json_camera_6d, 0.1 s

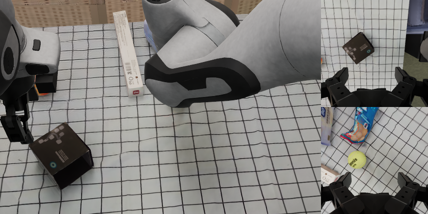R 65 -61 924, 18 39 90, 65 64 -41, 85. L -237 20 725, -1 57 82, 8 82 -57, 85. Camera 914, 0 -57 -82
{"right": {"position": [0.065, -0.061, 0.924], "rotation": [0.739, -0.660, 0.135, 0.648, 0.642, -0.409], "gripper": 0.085}, "left": {"position": [-0.237, 0.020, 0.725], "rotation": [0.997, -0.061, 0.048, 0.077, 0.821, -0.566], "gripper": 0.085}}

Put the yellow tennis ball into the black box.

{"right": {"position": [0.033, -0.064, 1.007], "rotation": [0.616, -0.775, 0.139, 0.759, 0.537, -0.370], "gripper": 0.085}, "left": {"position": [-0.237, 0.020, 0.725], "rotation": [0.997, -0.061, 0.048, 0.077, 0.821, -0.566], "gripper": 0.085}}
